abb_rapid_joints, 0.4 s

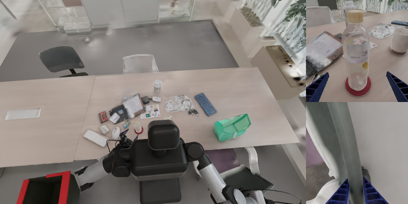R joints 74 -38 -35 -70 -105 52 -86, -305 -589 101, -3 -17 -98, -99 14 0, 23. L joints 26 68 -40 -118 51 -34 112, 254 197 141, 80 -56 -21, -57 -82 0, 103. Camera -103 33 1374, 47 -3 -88, -9 -100 -1
T_ROB_R: MoveAbsJ [74.4,-37.5,-34.8,-70.0,-104.9,51.6,-85.7], vmax, fine, tool0;
T_ROB_R: g_MoveTo 22.9;
T_ROB_L: MoveAbsJ [25.6,68.2,-39.6,-117.8,51.3,-33.7,111.8], vmax, fine, tool0;
T_ROB_L: g_MoveTo 103.0;

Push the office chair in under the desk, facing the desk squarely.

T_ROB_R: MoveAbsJ [79.2,-39.3,-32.7,-84.9,-100.4,46.4,-69.7], vmax, fine, tool0;
T_ROB_R: g_MoveTo 18.7;
T_ROB_L: g_MoveTo 103.4;
